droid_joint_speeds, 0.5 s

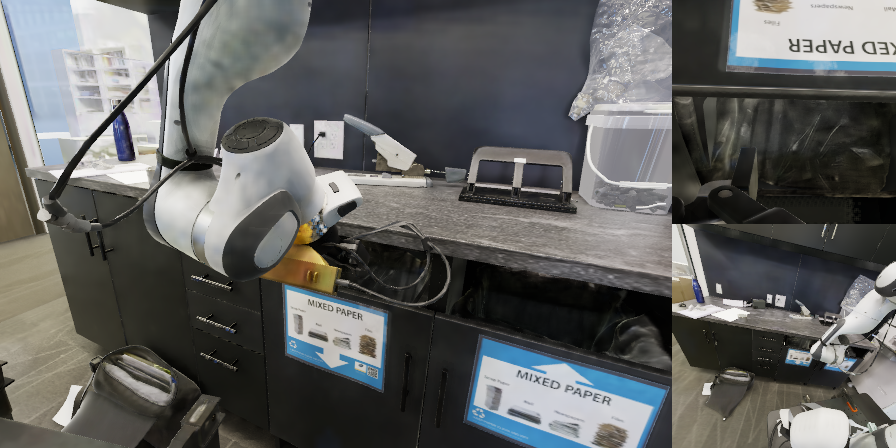R joints -20 47 11 -134 6 223 -13, 592 -113 -58, 64 -12 -76, 18 98 0, 88. Camera 34 -242 223, 92 21 -32, 23 -97 1

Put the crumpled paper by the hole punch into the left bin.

[-0.01, 0.00, 0.01, 0.01, 0.00, -0.02, -0.01, 0.00]
